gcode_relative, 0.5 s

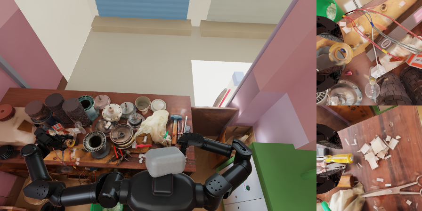R 403 -168 63, 25 -5 -97, 20 98 0, 45. L 326 657 185, 31 -7 -95, 84 -45 30, 55. Camera -93 25 1377, 54 1 -84, 4 -100 2

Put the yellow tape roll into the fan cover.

T1 G91 G1 X0.0 Y0.0 Z0.0 A0.0 B0.0 C0.0 S46.1
T2 G91 G1 X42.1 Y-123.4 Z28.2 A18.0 B-10.9 C-17.9 S14.3
